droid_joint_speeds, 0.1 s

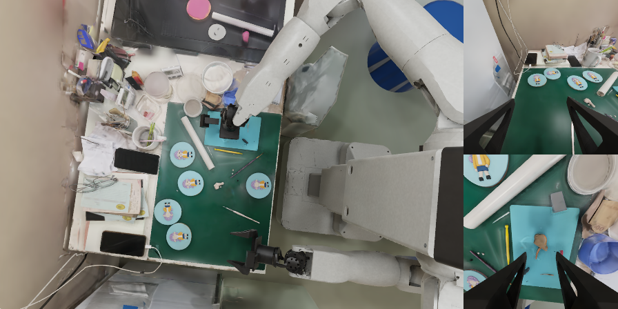R joints -61 -51 93 103 -133 -30 -59, 514 -176 55, 14 5 -99, 3 -100 -5, 51. L joints -31 3 2 -127 4 25 0, 452 232 152, 95 -2 -32, -2 -100 1, 89. Camera 483 -13 1214, 0 -6 -100, -99 -11 0

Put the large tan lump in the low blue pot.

[0.08, 0.14, 0.01, -0.24, 0.01, 0.17, 0.03, 0.51, 0.00, 0.00, 0.00, 0.00, 0.00, 0.00, 0.00, 0.01]
